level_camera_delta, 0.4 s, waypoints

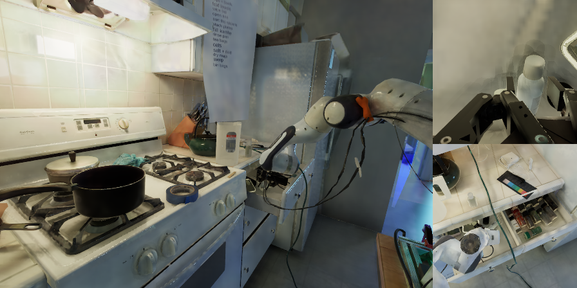R 298 485 1145, -19 88 43, -94 -29 17, 43. Camera 328, 1 21 98, 100 -5 0

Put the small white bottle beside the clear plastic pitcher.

R498500502500499501457
